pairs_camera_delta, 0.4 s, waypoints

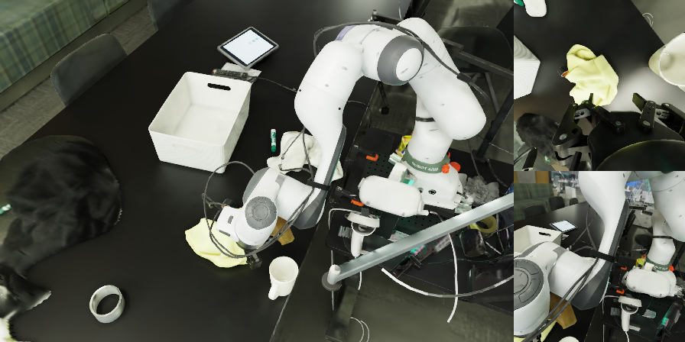R -39 220 1158, -14 39 91, 39 87 -31, 88. Camera 1126, 0 -67 -75

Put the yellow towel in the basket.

position x=-15 y=+38 z=+93 rotation rx=-0.2 ry=-0.2 rz=+0.1
